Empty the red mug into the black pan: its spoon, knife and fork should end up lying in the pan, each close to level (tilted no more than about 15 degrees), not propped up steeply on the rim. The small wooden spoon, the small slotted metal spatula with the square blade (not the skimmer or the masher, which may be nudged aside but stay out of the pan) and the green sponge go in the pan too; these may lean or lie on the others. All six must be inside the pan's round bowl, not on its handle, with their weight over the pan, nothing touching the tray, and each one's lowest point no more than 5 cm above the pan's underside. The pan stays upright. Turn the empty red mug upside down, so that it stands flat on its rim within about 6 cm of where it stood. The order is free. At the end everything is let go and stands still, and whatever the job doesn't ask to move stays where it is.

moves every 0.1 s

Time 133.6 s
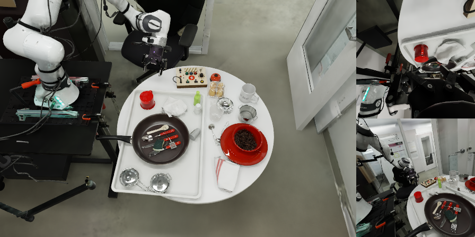C559 R462782495477574437594501467089e391651514

hold
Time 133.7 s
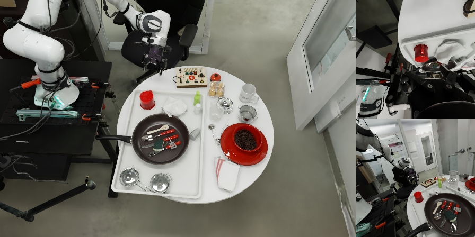C559 R462782495477574437594501467089e391651514

done
